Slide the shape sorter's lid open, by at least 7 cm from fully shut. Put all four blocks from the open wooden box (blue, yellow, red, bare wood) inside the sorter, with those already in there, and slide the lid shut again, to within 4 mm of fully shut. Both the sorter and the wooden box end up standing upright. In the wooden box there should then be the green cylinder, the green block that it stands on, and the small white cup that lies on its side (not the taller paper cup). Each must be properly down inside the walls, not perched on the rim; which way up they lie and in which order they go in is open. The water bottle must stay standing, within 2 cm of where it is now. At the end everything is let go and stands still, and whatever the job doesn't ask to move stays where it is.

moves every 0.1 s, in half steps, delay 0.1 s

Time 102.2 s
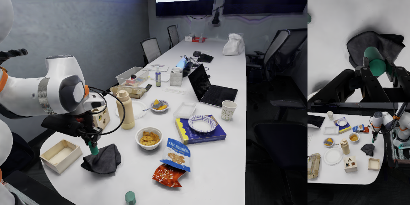C532 R430612359499600500406499533029e429467275

R369514573501446498490
R366518565501444498490
R362530555501446498490
R359538547501448498490
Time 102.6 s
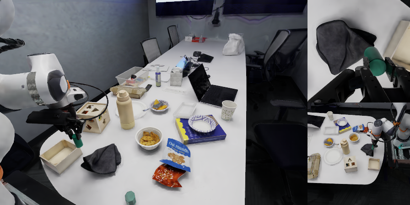C532 R408613368498600500400498508029e424465290

R367554533500454496490
R378568524501460494490
R408578514503472493490
R438582512507482490490e281528580
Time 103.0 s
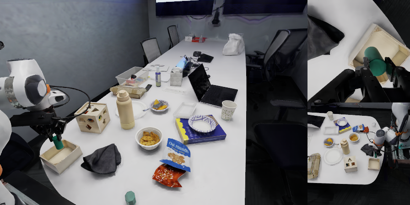C532 R385619369495600497401494489029e409464303

R469574510508488488490e316532560
R488566508508492488490e355534549
R508550508506494487490
R521532512505496489490
